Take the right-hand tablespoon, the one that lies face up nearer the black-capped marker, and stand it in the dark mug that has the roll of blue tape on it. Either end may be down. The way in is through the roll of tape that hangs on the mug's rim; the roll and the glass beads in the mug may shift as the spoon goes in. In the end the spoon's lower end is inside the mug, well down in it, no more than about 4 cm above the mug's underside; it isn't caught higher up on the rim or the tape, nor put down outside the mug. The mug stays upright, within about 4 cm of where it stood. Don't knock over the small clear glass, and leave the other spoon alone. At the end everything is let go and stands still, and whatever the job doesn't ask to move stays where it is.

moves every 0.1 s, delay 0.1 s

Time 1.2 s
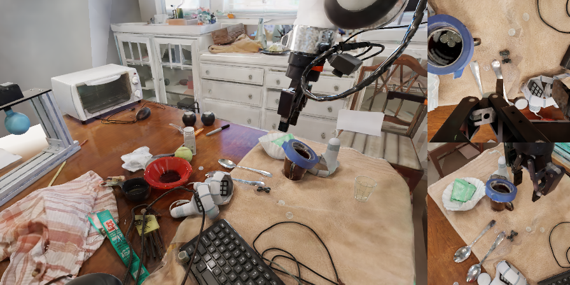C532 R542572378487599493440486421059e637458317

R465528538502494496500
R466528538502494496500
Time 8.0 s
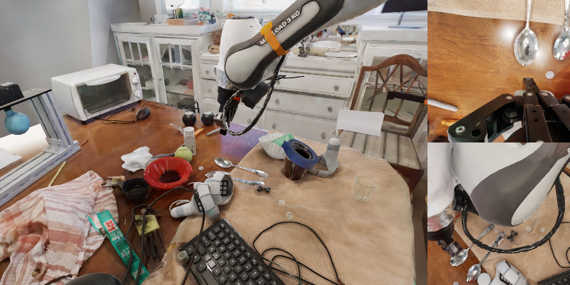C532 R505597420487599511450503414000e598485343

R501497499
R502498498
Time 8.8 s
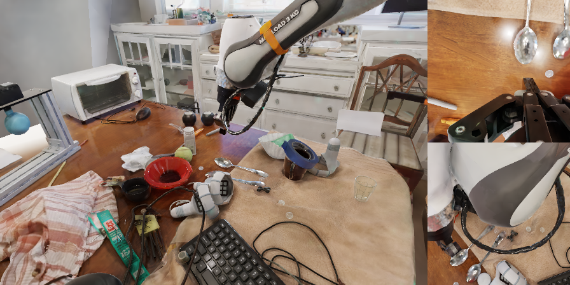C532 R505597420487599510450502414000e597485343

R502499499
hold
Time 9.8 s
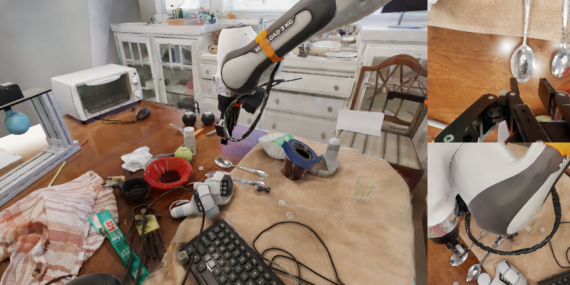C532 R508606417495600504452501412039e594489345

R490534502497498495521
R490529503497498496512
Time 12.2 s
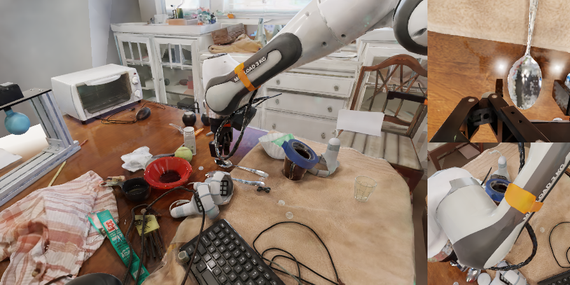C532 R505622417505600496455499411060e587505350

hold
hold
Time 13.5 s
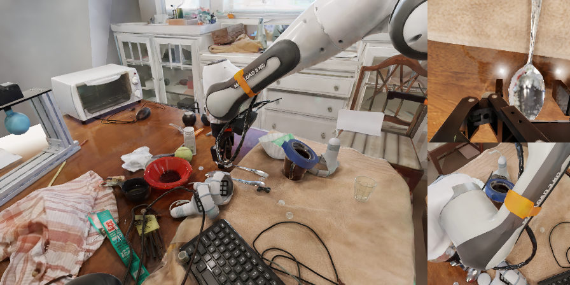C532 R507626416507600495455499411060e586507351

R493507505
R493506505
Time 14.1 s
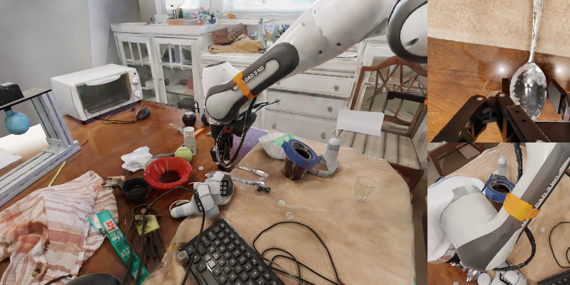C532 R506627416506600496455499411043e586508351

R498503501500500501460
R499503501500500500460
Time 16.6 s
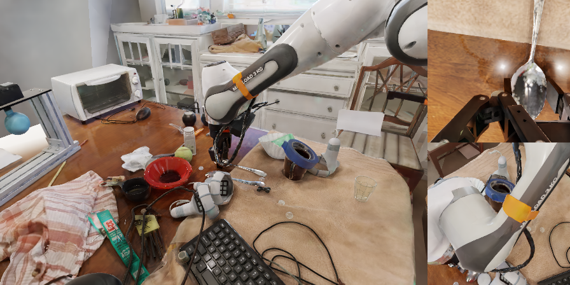C532 R503626418503600498455500411043e586508351

R509418495505502511490
R514430491504502508490
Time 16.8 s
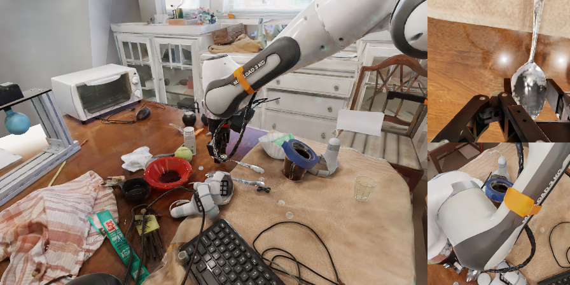C532 R501618420498600502455501411043e588503350

R520432487504508508490
R523436486504514509490
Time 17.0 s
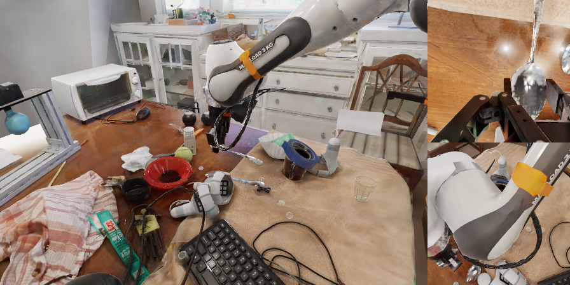C532 R501608421493600505452501412043e591496348

R525437486506519510490
R527436485507521511490
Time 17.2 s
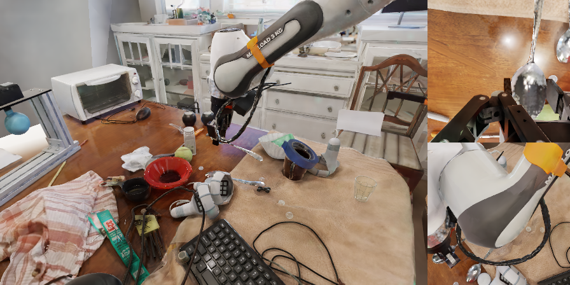C532 R502601421488599509445501417043e594490345

R530436485508522510490
R533438485508522510490
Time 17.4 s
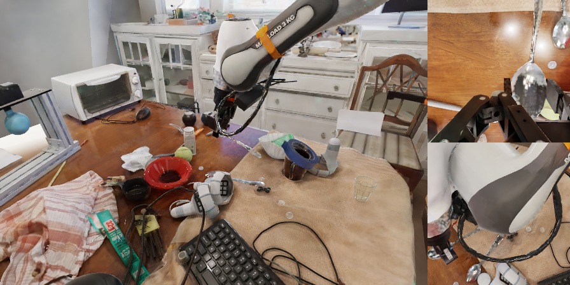C532 R503593421483597515436501423043e598484341

R537442485509523509490
R539446486510523508490
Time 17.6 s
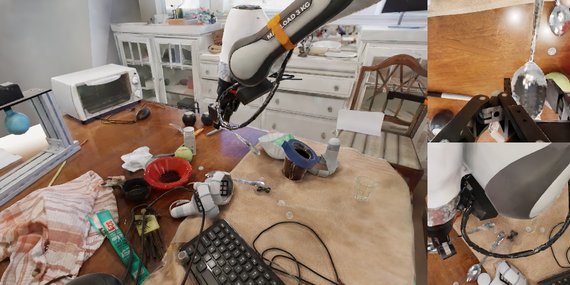C532 R505586421481595523427502431043e601478337

R542450486510523508490
R543454486510523508490
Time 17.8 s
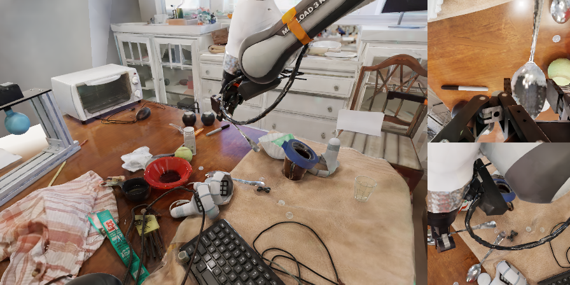C532 R508579421480593531420503440043e605474333

R546458486511523508490
R548461487511523508490
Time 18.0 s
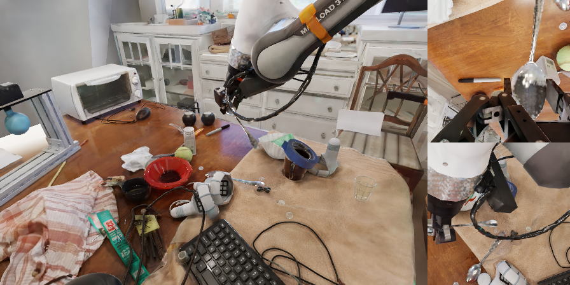C532 R512573421481589541413504451043e608470328

R551465486510523508490
R553468486510523507490
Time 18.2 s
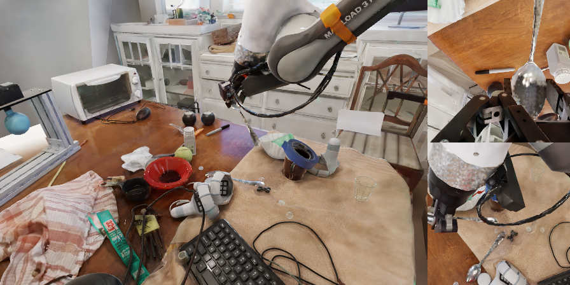C532 R517568421484585550408505461043e613467325

R556471487510523506490
R560474488510523505490
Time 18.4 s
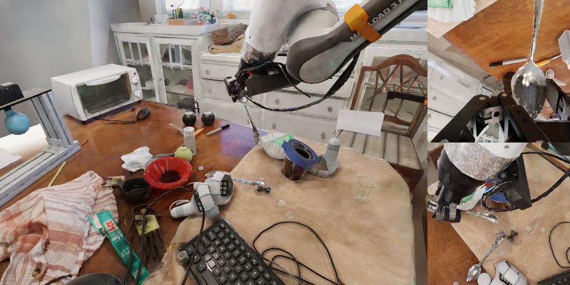C532 R523564421487581558404505472043e617464323

R563478489510523504490
R566480490510523504490
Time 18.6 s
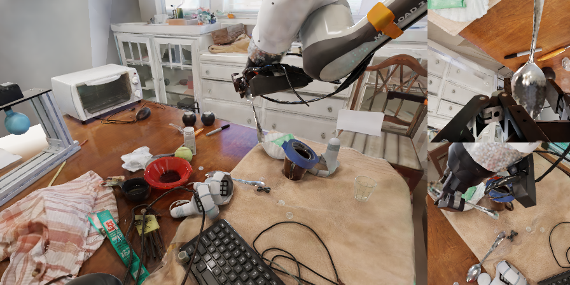C532 R529561421492576564402504483043e622462322

R553485490507517503490
R554488490507517502490
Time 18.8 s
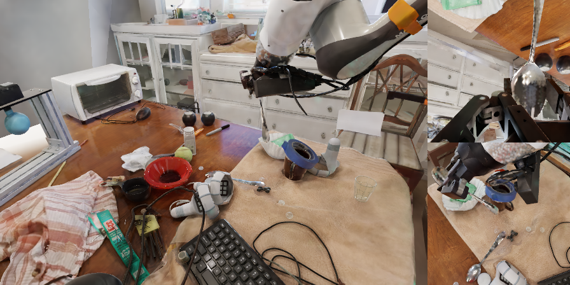C532 R536559421498572569400503493043e626461321

R557489491507517501490
R552491491507515500490
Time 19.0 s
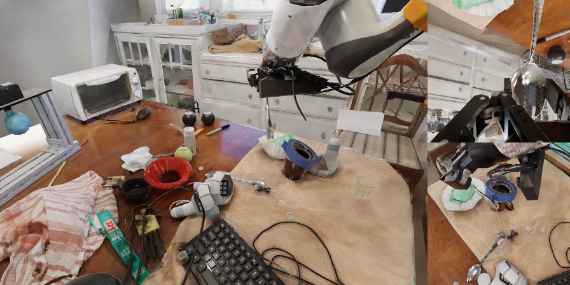C532 R542558421503569572400503502043e630460321

R554492490507515500490
R556492489507516499490
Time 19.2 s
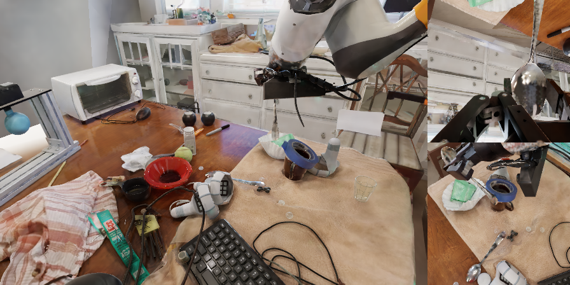C532 R548558421509566575400503509043e632459320

R556493489507515499490
R552494489506513499490
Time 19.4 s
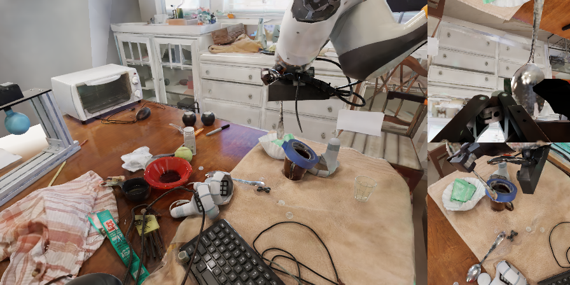C532 R554557421515562577402503517043e634459320

R547495490505511499490
R542495491504509499490
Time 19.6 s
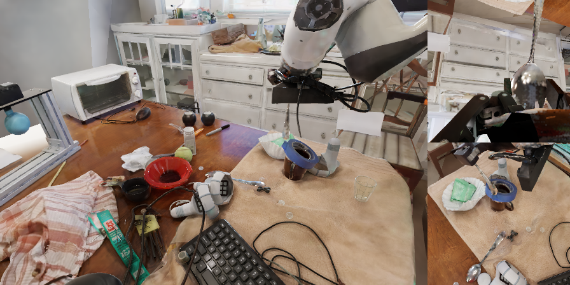C532 R559557420520559578403503523043e636459320

R537495491503507499490
R533496491503506499490
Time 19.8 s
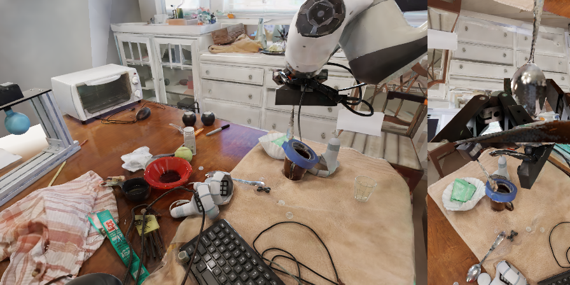C532 R563557420523557578404503527043e637458320

R530496492502505499490
R528496492501504499490
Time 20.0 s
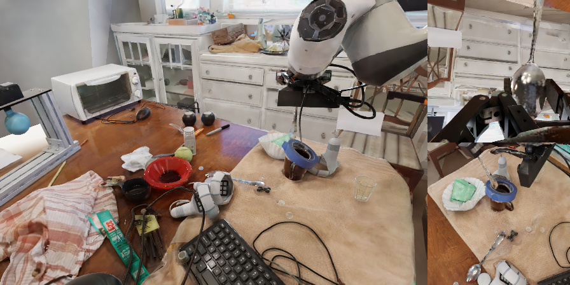C532 R565557420525556579404502529043e637458320

R527496493501504499490
R527495493501504499490
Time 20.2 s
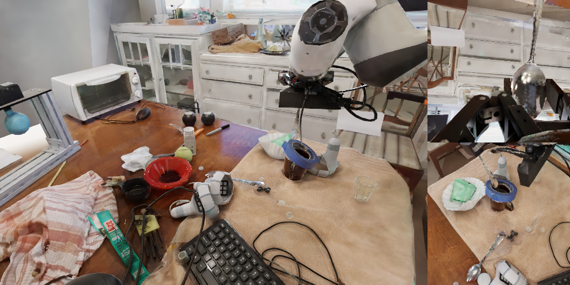C532 R566557420527555579405502530043e638458319

R527495493501504499490
R524495493501503500490
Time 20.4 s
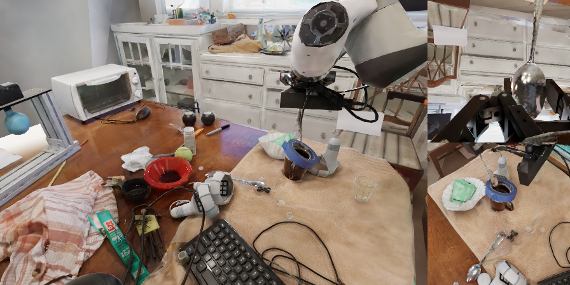C532 R568557420528554579405502532043e638458319

R521496493
R518496493
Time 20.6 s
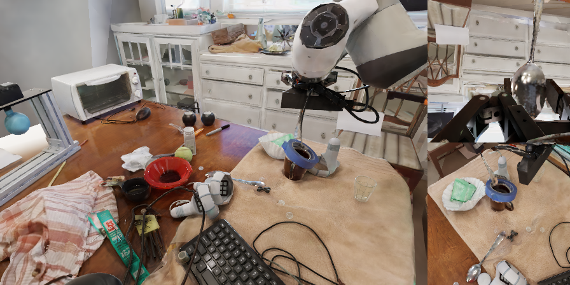C532 R569557420528554579406502533043e638458319

R518495493
R517495493
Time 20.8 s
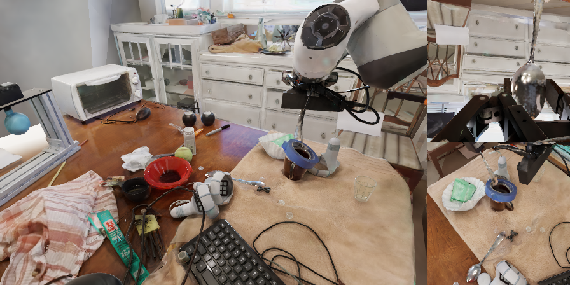C532 R569557419528554579406502533043e639458319

R517495493
R514496494
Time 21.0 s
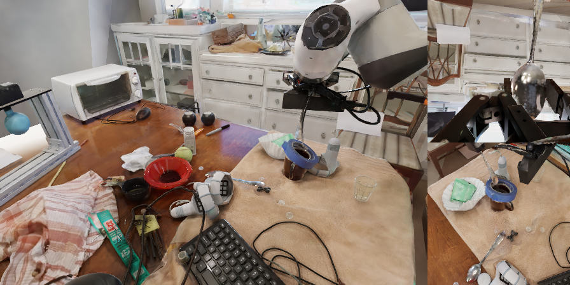C532 R571557419530553579406502534043e640458319

R510496496
R505496498
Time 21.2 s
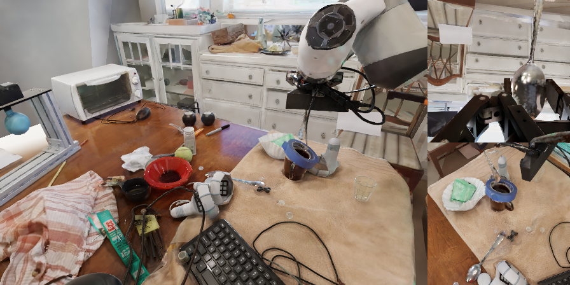C532 R573557418530554579406502534043e642458319

R502498499
hold
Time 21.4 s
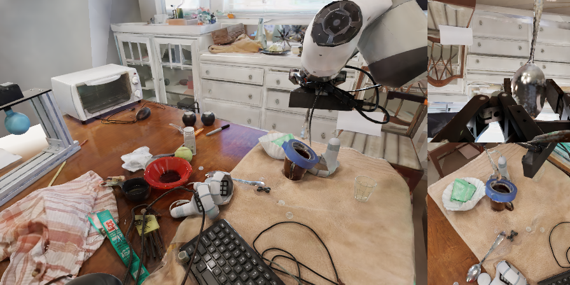C532 R573556418529554579406501534043e644458319

R498500501
R498501502
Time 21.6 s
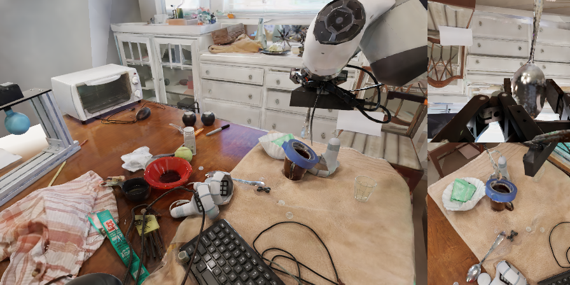C532 R573556417529554579406501534043e645458319

R498501502
R498501502
R498501502
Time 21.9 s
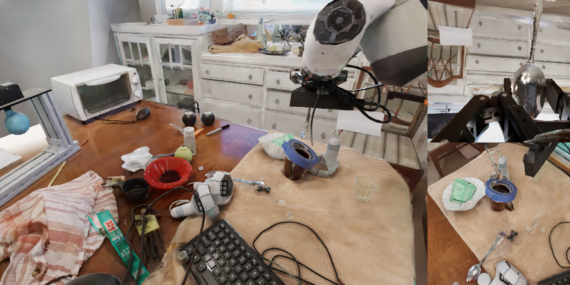C532 R573556417529554579406501534043e645458319

R498501502
R498501502
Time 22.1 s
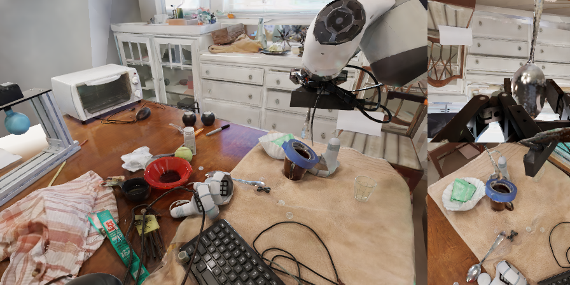C532 R573556417529554579406502534043e644458319

R498500502
R498499502
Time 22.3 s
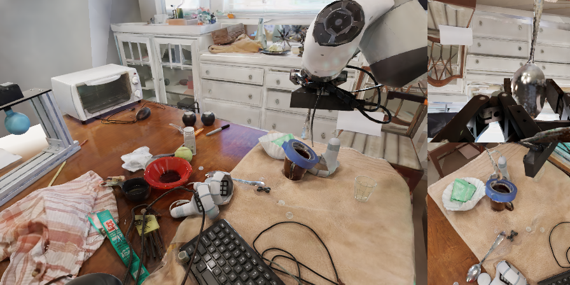C532 R573557417529554579406502534043e644458319

R498499502
hold
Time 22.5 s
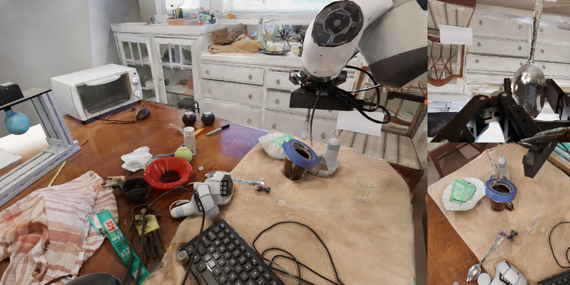C532 R573556418529554579406502534043e644458319

hold
hold
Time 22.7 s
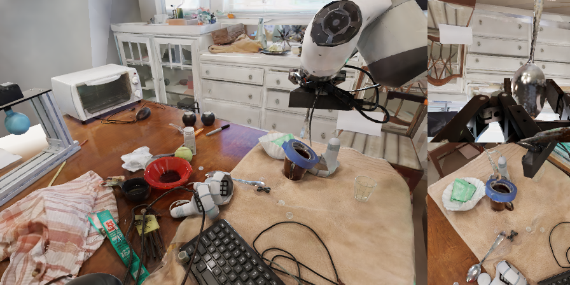C532 R573556418529554579406502534043e643458319

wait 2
R500515498
R499530496
R498541495
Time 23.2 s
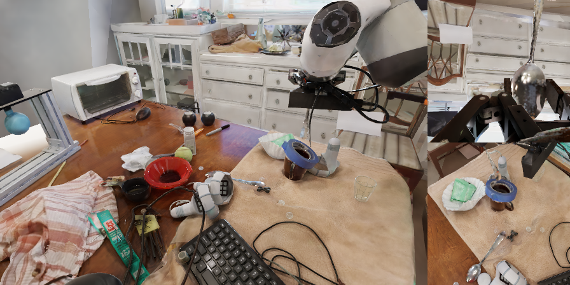C532 R573558418530554579406503533043e641458319

R498550493
R497552493
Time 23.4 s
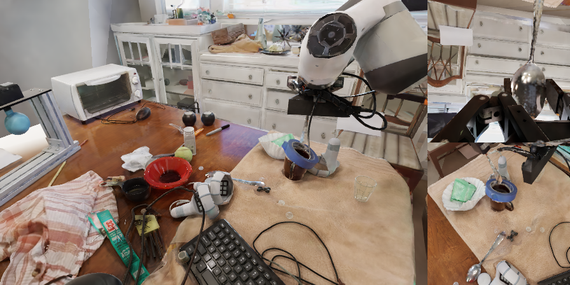C532 R572564417530554578406504533043e637458319

R496548494
R497535496
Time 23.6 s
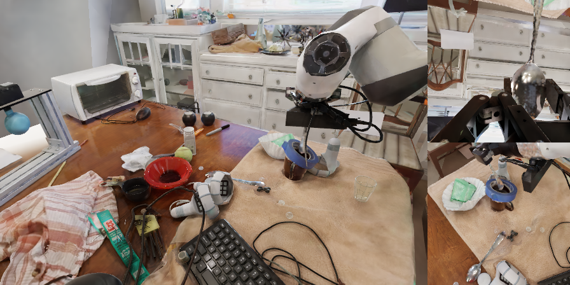C532 R572571416531554578406505534043e632459320

R496529497
R495524497
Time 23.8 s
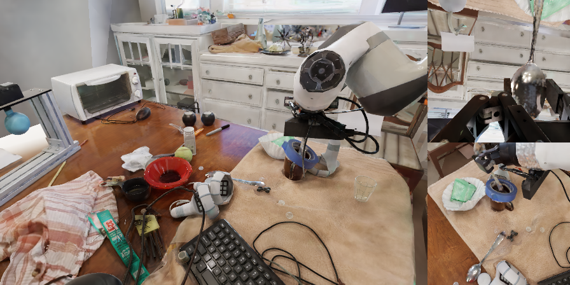C532 R572576415531554578406505534043e628460320

R494521497501500503490
R494519497501500503490
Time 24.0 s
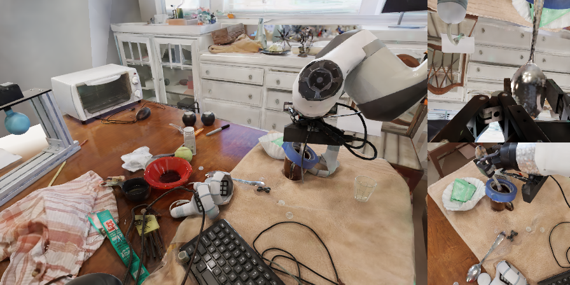C532 R572579414531554578406505534043e625461320

R494516498501500503490
R494514498501500503490
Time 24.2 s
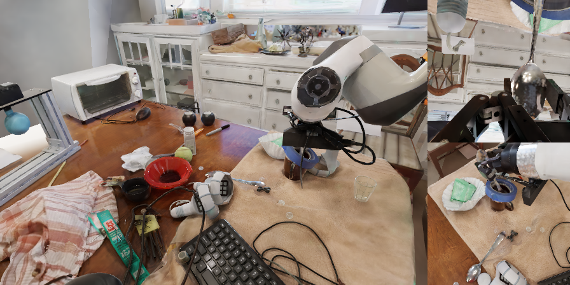C532 R572582414531554578406506534043e623462320

R495513498501500503490
R495512498501500503490
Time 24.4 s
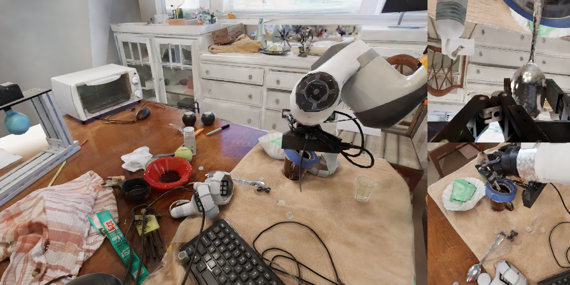C532 R571583414532554578406506534043e621462320

R495512498501500504490
R495510499501500504490
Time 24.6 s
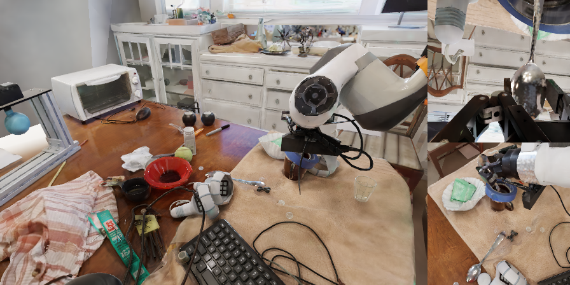C532 R571585413532554578406506534043e620463320

R496508499501500504490
R496506499501500504490
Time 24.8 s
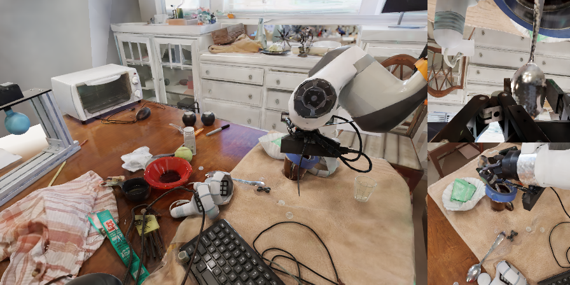C532 R571585413532554578406506534043e619463320

R496506499501500504490
R497506499501500503490
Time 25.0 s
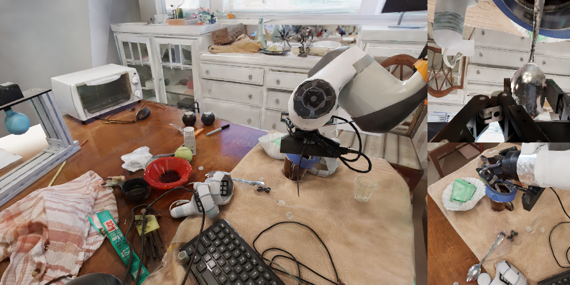C532 R571585413532554578406506534043e619463320

R497505499501499503490
R498504500
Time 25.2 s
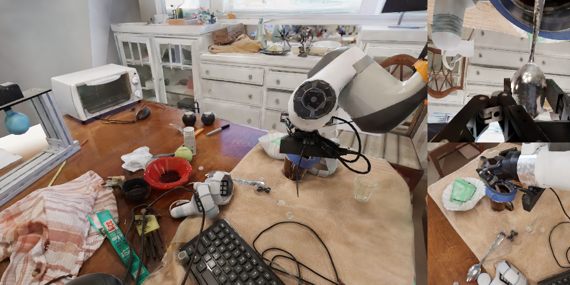C532 R570586413531554578406504534043e618463320

hold
hold
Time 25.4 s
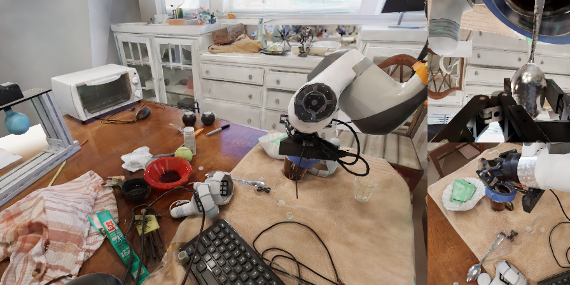C532 R570587413530554579406503534043e618464321

hold
R501498499
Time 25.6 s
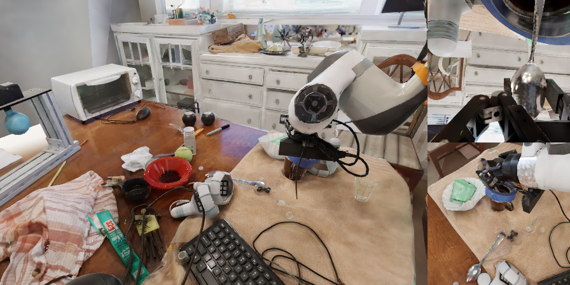C532 R570587413530554579406503534043e618464321

R501498499
R501498499
R501498499
R501498499
R501498499
R501499499
hold
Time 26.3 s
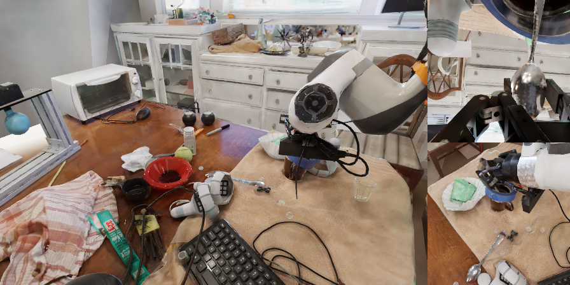C532 R570587414530554579406502534043e618464321

hold
R501500499
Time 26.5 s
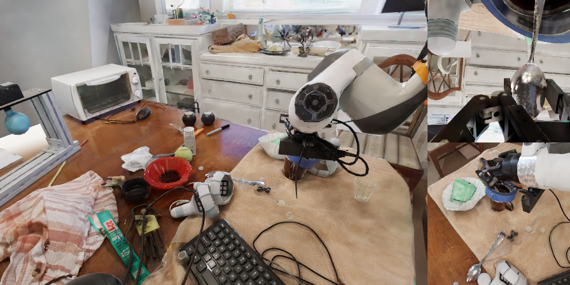C532 R570587413530554579406502534043e618463321

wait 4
R500500500499500500540
R500499500499500500540
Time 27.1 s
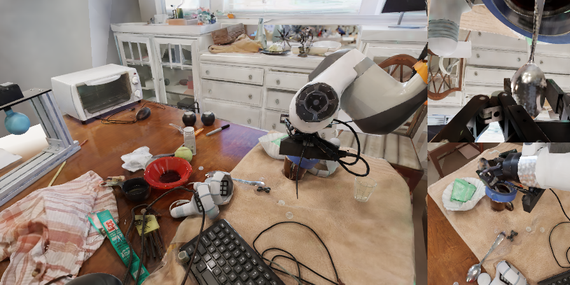C532 R570587413529554579406502534043e618463321

R500498499499500500540
R499497497499500500537
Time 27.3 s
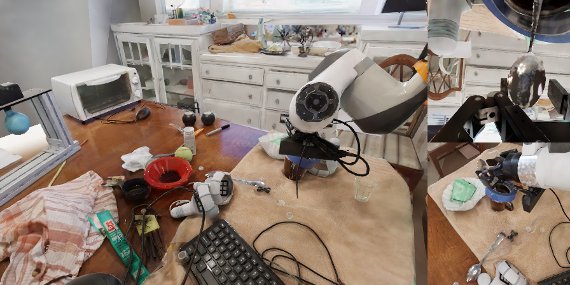C532 R570586413529554579406502534059e619463321

R497488491499500499528
R496479485500500499519
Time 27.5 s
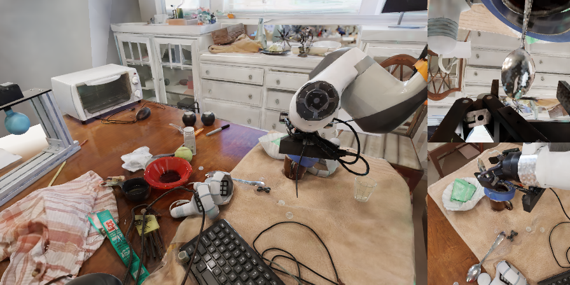C532 R569586413529554579406502533077e620463320

R495468478500501499510
R495460471
